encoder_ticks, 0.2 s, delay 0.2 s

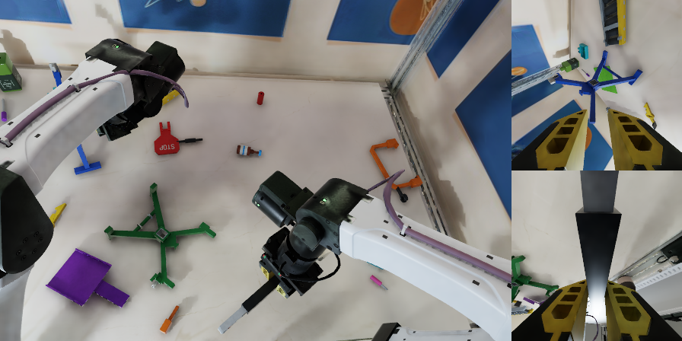R joints 42 81 56 -65 -13 96, 146 -125 86, -16 17 -97, -81 -59 2, 18. L joints -27 126 121 -79 -49 28, 455 214 179, 41 64 -65, -62 -33 -71, 24. Camera -1 -2 699, 53 -14 -84, -8 -99 12
2527,2965,2689,1308,1899,3145,18,1735,3480,3421,1150,1492,2370,24

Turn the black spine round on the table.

2543,2972,2902,1060,1934,2793,4,1733,3602,3584,1059,1646,2128,24
